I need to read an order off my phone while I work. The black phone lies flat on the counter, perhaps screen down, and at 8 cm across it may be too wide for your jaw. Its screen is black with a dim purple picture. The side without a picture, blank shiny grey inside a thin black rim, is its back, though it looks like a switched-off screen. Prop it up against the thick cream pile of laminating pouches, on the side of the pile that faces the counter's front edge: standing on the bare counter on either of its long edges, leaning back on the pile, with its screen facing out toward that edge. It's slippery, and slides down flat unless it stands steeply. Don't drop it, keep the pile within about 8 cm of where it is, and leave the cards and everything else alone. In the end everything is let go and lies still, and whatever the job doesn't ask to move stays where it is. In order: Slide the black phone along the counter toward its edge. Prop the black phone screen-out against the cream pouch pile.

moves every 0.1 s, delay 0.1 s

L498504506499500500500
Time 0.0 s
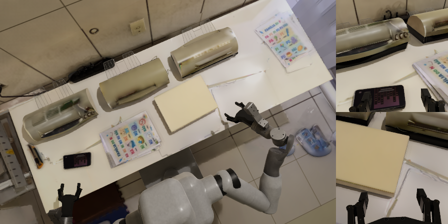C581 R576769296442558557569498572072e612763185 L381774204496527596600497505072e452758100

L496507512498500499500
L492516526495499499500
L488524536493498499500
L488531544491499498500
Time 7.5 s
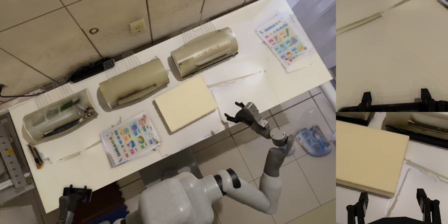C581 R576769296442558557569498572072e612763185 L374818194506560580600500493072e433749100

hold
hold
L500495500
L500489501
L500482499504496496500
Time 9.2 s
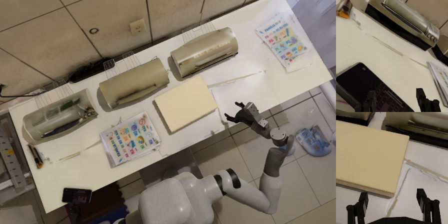C581 R576769296442558557569498572072e612763185 L373806173470515594566432531057e463759101

L503510482514485481494
L503513487515486481492
L503515490515486481494
L503516494515486481493
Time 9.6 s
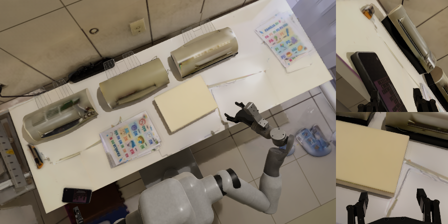C581 R576769296442558557569498572072e612763185 L374811166453506588537411526048e471762104

L503516496516487482500e512506507
L502516500517487482500e509504506
L503518502516488481500
L503513504513491486500
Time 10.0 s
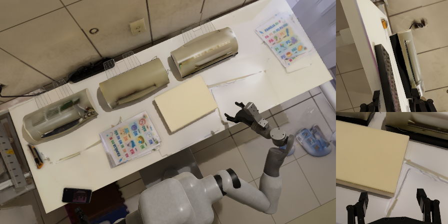C581 R576769296442558557569498572072e612763185 L375817165437501578508401508044e476764107

L502508504510494491500
L500503503505497496500e497497497
L500502503e495494494
L501501502
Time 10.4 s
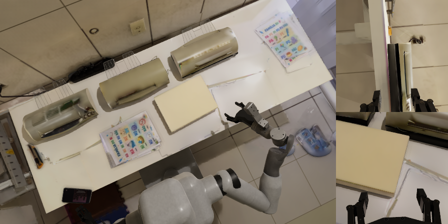C581 R576769296442558557569498572072e612763185 L375819165433500574500400500044e478766108

hold
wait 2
L500499503
L499499506
L498500510
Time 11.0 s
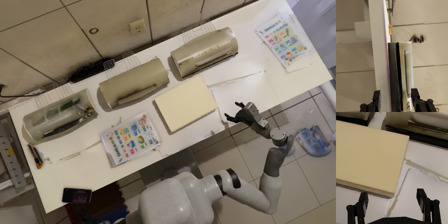C581 R576769296442558557569498572072e612763185 L375819166433500574500400500044e477765107

L496500513e488495492
L496499514e486493491
L499501515
L499501511
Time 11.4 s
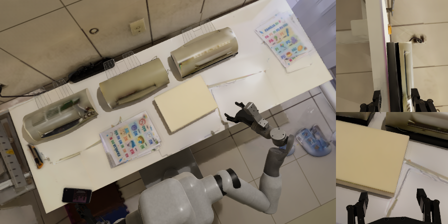C581 R576769296442558557569498572072e612763185 L373819171433500574500400500044e474764106

L498499509
L498499505500500500460e493497496
L499499503500500500460e493496495
L501501501500501500469
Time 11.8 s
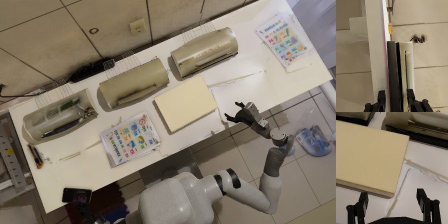C581 R576769296442558557569498572072e612763185 L373819173433500574500400500014e472764105

L500500501501500500487
L500500500500500500487
L500499501500500500487
hold
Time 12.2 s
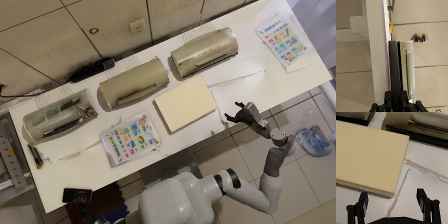C581 R576769296442558557569498572072e612763185 L373819173433500574500400500014e472763105

hold
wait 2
L499497499
L499494498
L502486502500503501490
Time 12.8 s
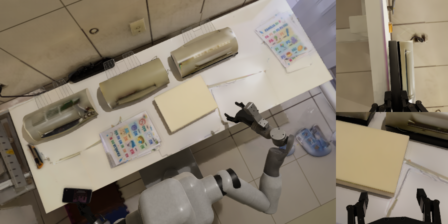C581 R576769296442558557569498572072e612763185 L373818173433500574500400500014e471762104

L507480506500505501490e494482489
L517478518498512503490e488478486
L528480529497518504490
L536483538497523504490
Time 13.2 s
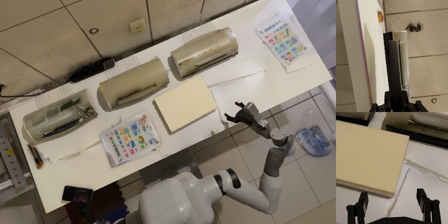C581 R576769296442558557569498572072e612763185 L379810180445499584504400502014e468756100

L540486542497525505490
L542488543498525505490
L544490543499525504490
L545491542500524504490e483506501
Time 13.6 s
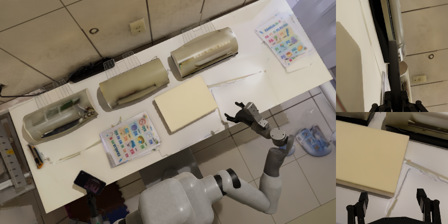C581 R576769296442558557569498572072e612763185 L393806195474500596511401503014e461753098

L546491542501522504490e484510503
L545489542502521504490
L547490541502521504490
L547491540502521504490
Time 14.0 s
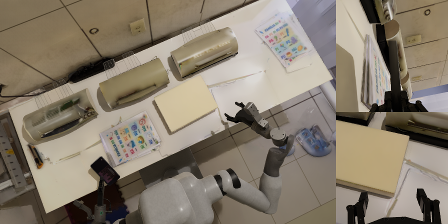C581 R576769296442558557569498572072e612763185 L414803213509499600518402497014e451756099

L548492539502520505490
L549491537503520506490
L550491537503520505490
L550491536502519506490
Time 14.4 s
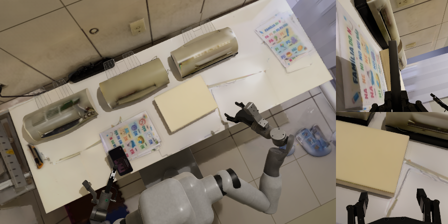C581 R576769296442558557569498572072e612763185 L434800228537499593523403490014e440763104

L551491534503519507490
L552490533504518507490
L552491532503518507490e480529531
L554490531504518508490
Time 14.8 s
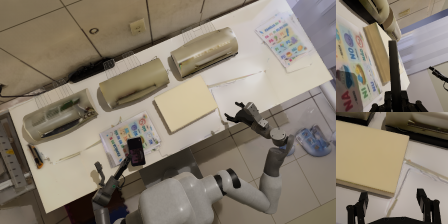C581 R576769296442558557569498572072e612763185 L455799241559502581529406481014e431772114

L553490531505517509490
L555490529505517510490
L556490529505518510490
L557490528506518511490
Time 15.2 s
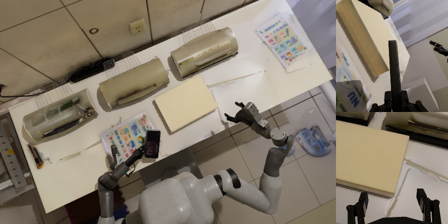C581 R576769296442558557569498572072e612763185 L477796253576508564536412468014e425784132

L556492528507517512490
L557494527508518514490
L557495527508518515490
L554496526509518517490
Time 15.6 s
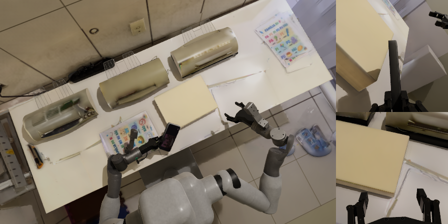C581 R576769296442558557569498572072e612763185 L500796263587520545543424451014e424792158

L552498525509518518490
L545500523509517519490e495486577
L541502520509516519490e496478574
L534505518509515521490
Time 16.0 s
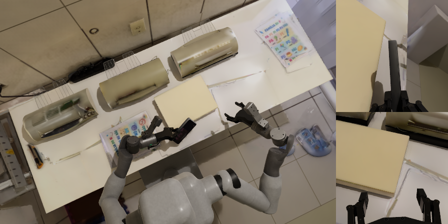C581 R576769296442558557569498572072e612763185 L518796272588539527546442432014e425789187

L531506517509514521490
L526505516509512519490
L522505513508511518490e505463550
L515504509505508513490e500466538
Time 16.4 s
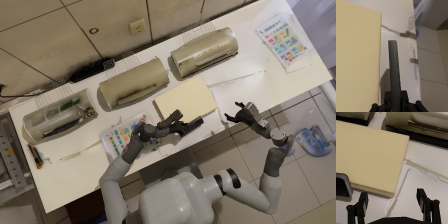C581 R576769296442558557569498572072e612763185 L530799277578560517545463419014e427780208

L508503508504505510490
L502503506502501505490
L501500503
Le497496502
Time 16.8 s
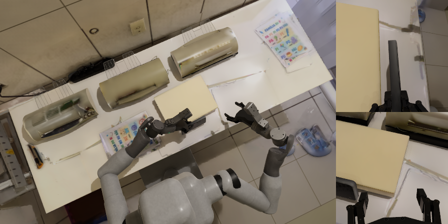C581 R576769296442558557569498572072e612763185 L532800279574565516545470416014e427772216

Le496496502
L498501502
L499500502
hold
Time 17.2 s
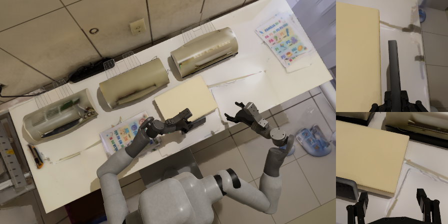C581 R576769296442558557569498572072e612763185 L532800279574565516545470416014e427772216

hold
hold
L499502501
L499504502
L498505502e492488505
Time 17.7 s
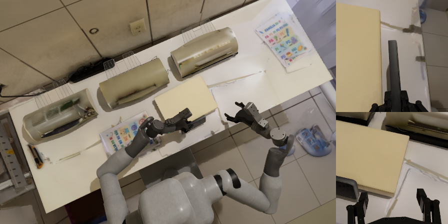C581 R576769296442558557569498572072e612763185 L532800279574565516545469416014e426771217

L498504502e490485506
L496506503
L498506502
L499504501
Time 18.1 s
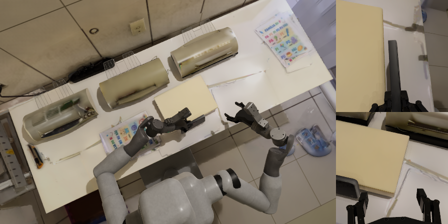C581 R576769296442558557569498572072e612763185 L531802280574565516545469416014e423767218

L499504502e494488505
L499505502501501500490e493486506
L496507503
L497505502
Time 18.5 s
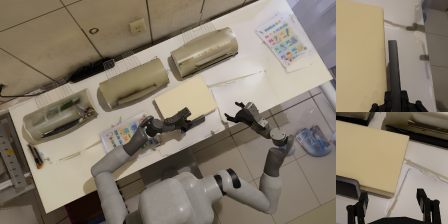C581 R576769296442558557569498572072e612763185 L531804281574565516544470416014e422765219

L499504501
L500505500
L500506499e497492503
L499508499e497491504
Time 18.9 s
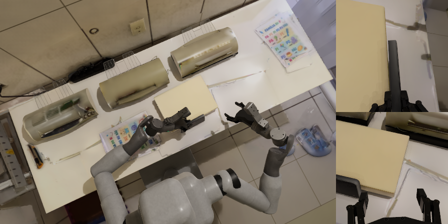C581 R576769296442558557569498572072e612763185 L532804281575564516544470415014e422764219

L500500500500500500490
L500500500
hold
hold
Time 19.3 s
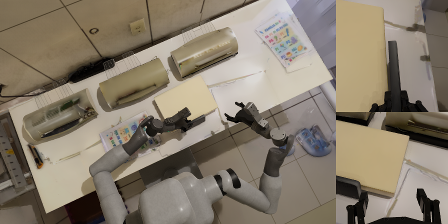C581 R576769296442558557569498572072e612763185 L532804281575564516544470415014e421762220

L499501501
L498501502
L498501502
L499501501
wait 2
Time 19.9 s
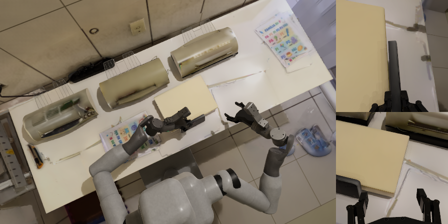C581 R576769296442558557569498572072e612763185 L532804281575564516544469416014e421762220

L499501500500500500514
L500501500500500500512
L500501500500500500510
L500500500
hold
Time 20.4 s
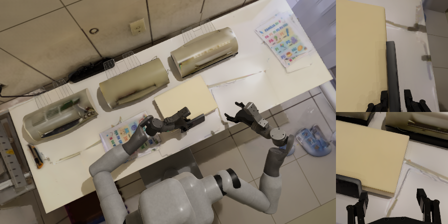C581 R576769296442558557569498572072e612763185 L532804282575564516544469416024e421762220

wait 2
L499497501
L499493502
L497485504
L495478505
L489469505501500500510
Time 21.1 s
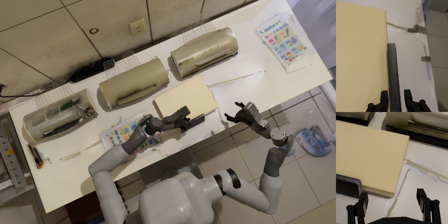C581 R576769296442558557569498572072e612763185 L530800283575564516544469416024e420759221

L484464504501501500510e486477503
L480461503501500500518e483473502
L476461503501500501513
L482470502501500500512
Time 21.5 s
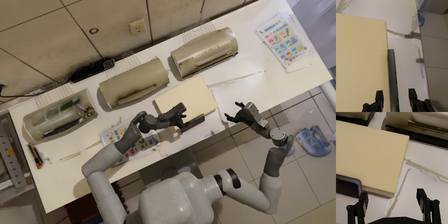C581 R576769296442558557569498572072e612763185 L523785284575564516544469415044e415752221

L488478502501500500506
L495490499e494487500
L498495500e497490501
hold
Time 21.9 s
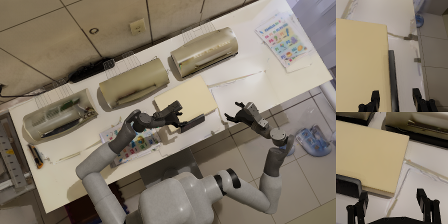C581 R576769296442558557569498572072e612763185 L520779284575564516544470415049e412747221

hold
hold
hold
hold
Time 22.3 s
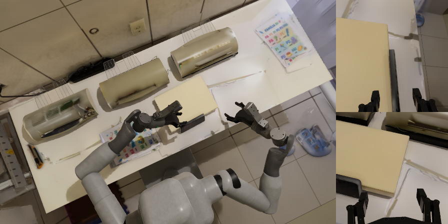C581 R576769296442558557569498572072e612763185 L519780284575564516544470415049e412746221

hold
hold
hold
hold
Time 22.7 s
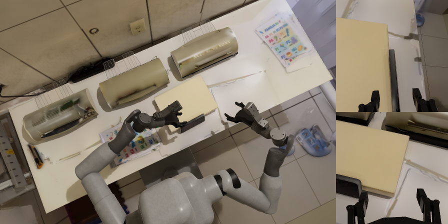C581 R576769296442558557569498572072e612763185 L519780284575564516544470415049e412746221

hold
hold
hold
hold
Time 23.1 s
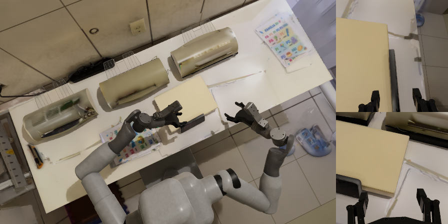C581 R576769296442558557569498572072e612763185 L520780284575564516544470415049e412746221

done
